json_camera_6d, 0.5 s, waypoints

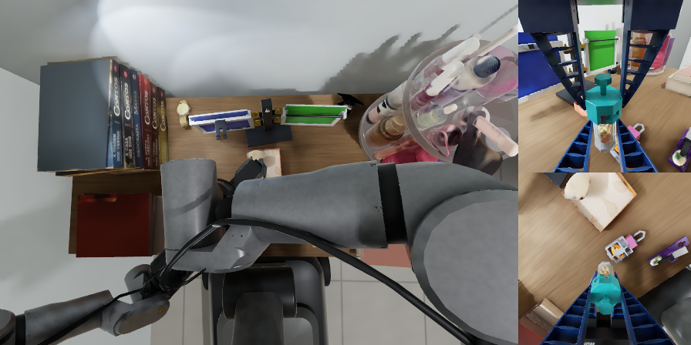R -67 78 570, 5 8 100, 77 63 -9, 35. L -67 84 611, 68 -72 13, 73 68 -9, 26. Camera 700, -5 -7 -100
{"right": {"position": [-0.067, 0.078, 0.570], "rotation": [0.631, -0.776, 0.030, 0.774, 0.626, -0.089], "gripper": 0.035}, "left": {"position": [-0.067, 0.084, 0.611], "rotation": [0.024, -0.160, -0.987, 0.731, 0.676, -0.092], "gripper": 0.026}}

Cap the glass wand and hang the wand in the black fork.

{"right": {"position": [-0.066, 0.077, 0.570], "rotation": [0.916, -0.401, -0.019, 0.398, 0.913, -0.086], "gripper": 0.000}, "left": {"position": [-0.067, 0.083, 0.609], "rotation": [0.019, -0.154, -0.988, 0.731, 0.676, -0.092], "gripper": 0.000}}
